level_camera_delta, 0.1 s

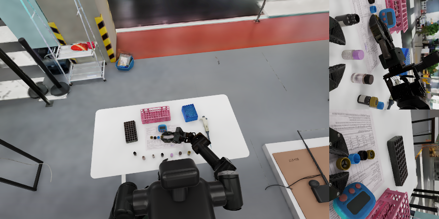R -57 1355 607, -89 40 23, 25 0 97, 29. L 3 1338 412, 30 31 90, 95 0 -32, 35. Camera 1366, -2 84 54, 100 3 0

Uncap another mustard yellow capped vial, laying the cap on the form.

R497501498500500500499 L500500500500500500501
